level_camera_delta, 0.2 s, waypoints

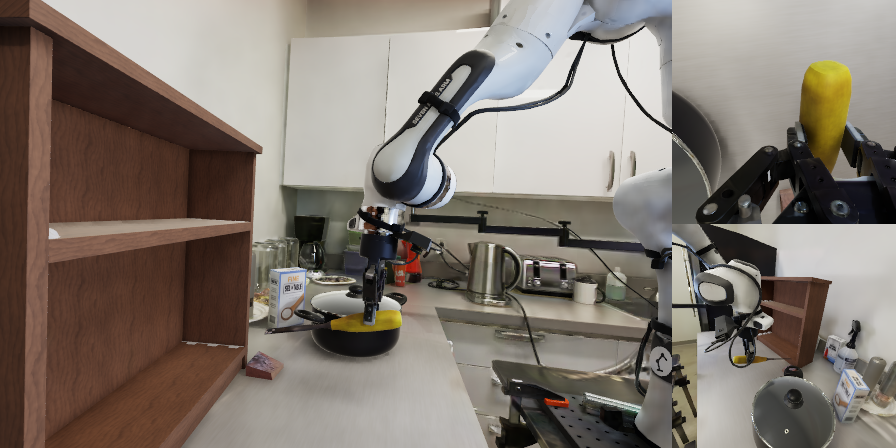R 80 204 632, -6 99 -10, -29 -12 -95, 34. Camera 354, 0 4 100, 100 -5 0

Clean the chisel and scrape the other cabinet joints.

R488530509503497500466
